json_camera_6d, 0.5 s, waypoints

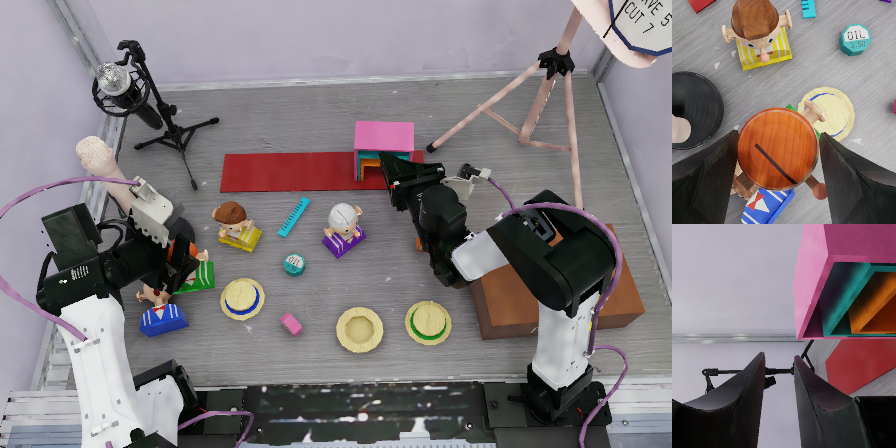R 96 -116 993, -21 -82 53, 13 52 85, 21. L -253 47 874, 48 -32 81, 82 50 -29, 56. Camera 957, -4 -49 -87
{"right": {"position": [0.096, -0.116, 0.993], "rotation": [0.968, -0.252, 0.002, 0.133, 0.517, 0.845], "gripper": 0.021}, "left": {"position": [-0.253, 0.047, 0.874], "rotation": [0.316, -0.804, -0.503, 0.816, 0.501, -0.288], "gripper": 0.056}}

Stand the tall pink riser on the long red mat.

{"right": {"position": [0.074, -0.134, 1.010], "rotation": [0.989, -0.144, 0.039, 0.035, 0.482, 0.875], "gripper": 0.022}, "left": {"position": [-0.247, 0.063, 0.876], "rotation": [0.303, -0.763, -0.571, 0.751, 0.560, -0.349], "gripper": 0.015}}
